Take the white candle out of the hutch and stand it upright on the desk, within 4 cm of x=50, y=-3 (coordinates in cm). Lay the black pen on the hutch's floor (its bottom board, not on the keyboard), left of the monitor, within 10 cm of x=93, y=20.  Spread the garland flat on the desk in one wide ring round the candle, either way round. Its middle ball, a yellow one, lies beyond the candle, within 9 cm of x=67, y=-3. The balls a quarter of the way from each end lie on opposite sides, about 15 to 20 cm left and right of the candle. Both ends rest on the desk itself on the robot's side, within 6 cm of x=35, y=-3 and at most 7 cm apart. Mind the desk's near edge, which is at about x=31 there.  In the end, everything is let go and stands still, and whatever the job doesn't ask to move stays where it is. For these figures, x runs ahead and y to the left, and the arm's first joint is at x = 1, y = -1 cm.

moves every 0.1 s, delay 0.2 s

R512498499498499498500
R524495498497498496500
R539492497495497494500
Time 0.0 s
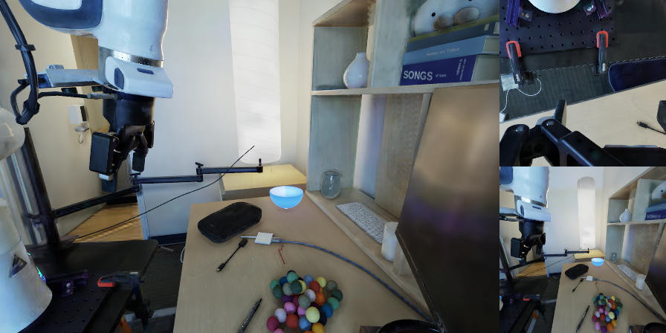C516 R445535351472595510509493599087e349436333

R549489496493495493500
R551489496493495494500
R553489496492495494500
R554489496492495494500
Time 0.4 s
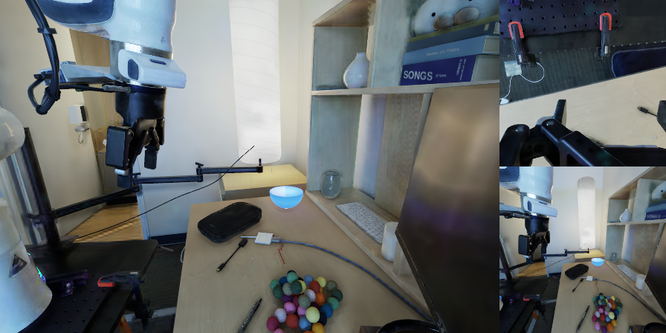C516 R453533351478597506506495600087e352435334

R553489495493496494500
R554489495493496494500
R555489495492496493500
R553489494492496493500
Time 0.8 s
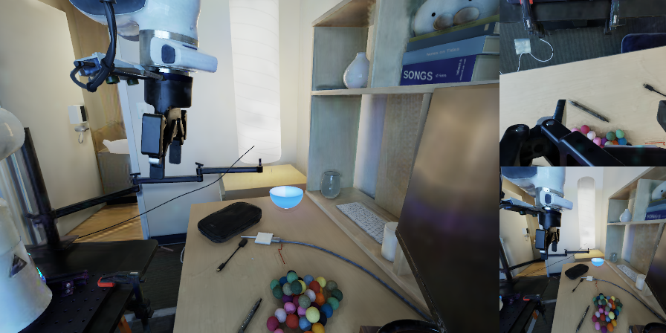C516 R467531350485599499501501600087e361431335

R551489495492497493500
R547490495493498494500
R542491495494499495500
R537492496495499496500
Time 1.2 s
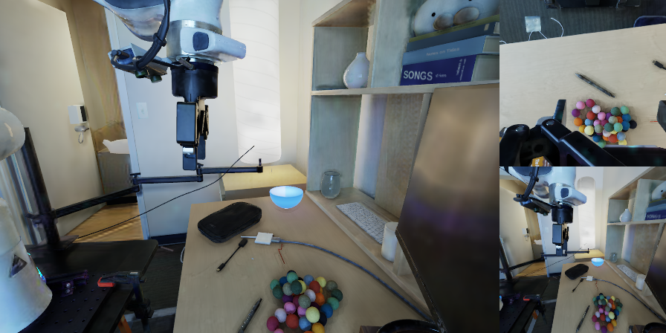C516 R480528349492599493497507600087e370429337

R531493496495499496500
R527493496496500496500
R523494496496500497500
R521494496496501497500
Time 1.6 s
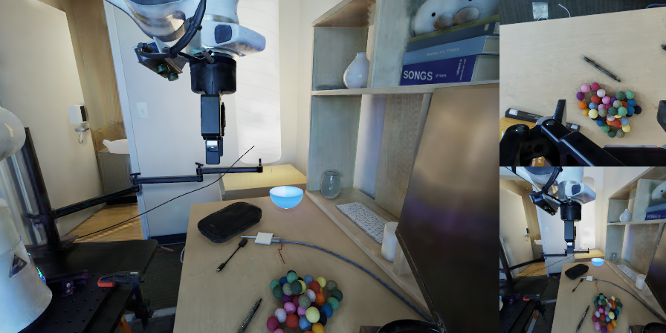C516 R488527349496599489494511599087e376428338

R519494496497501497500
R519495497497501497500
R519495497497500497500
R516495497497501497500
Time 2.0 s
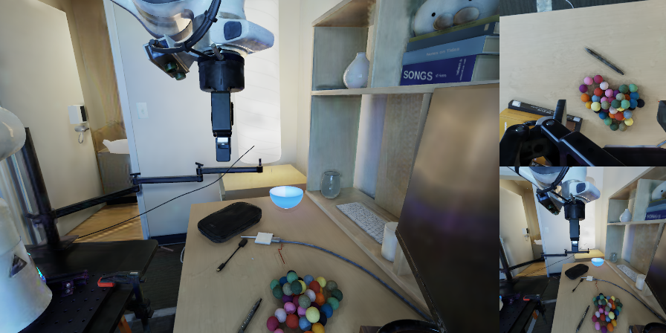C516 R492526349498599487494512599087e378428338

R513496497497501498500
R511496497498501498500
R510496497
R509496497
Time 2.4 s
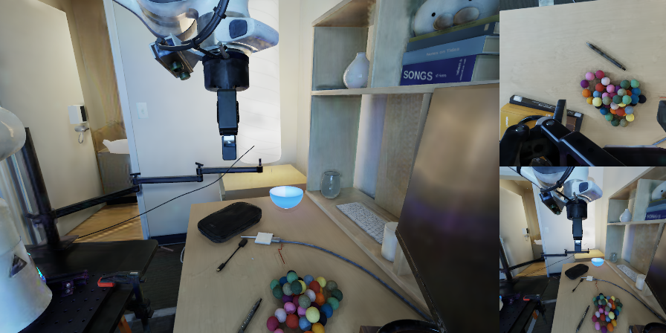C516 R494525349499599486493513599087e380428338

R508496497
R507497498
R505498499
R503500500
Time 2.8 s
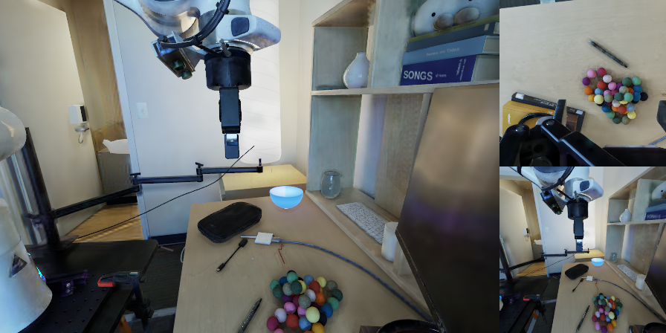C516 R496525348500599486494514599087e380428338

hold
hold
hold
hold
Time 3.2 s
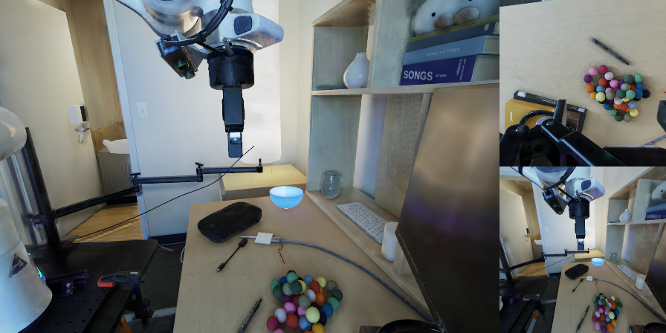C516 R497524348500599485494515599087e381428339

hold
R502505503500505500500
R505512506500510499500
R510522511501517499494
R515530514502521499494
R517535517502524499492
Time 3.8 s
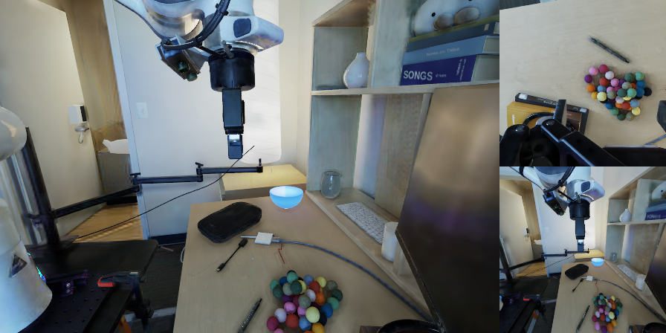C516 R497526349500599485500515599087e383428339

R519537518502526499500
R520536519503527499492
R520536519503528499500
R520535518503528499493
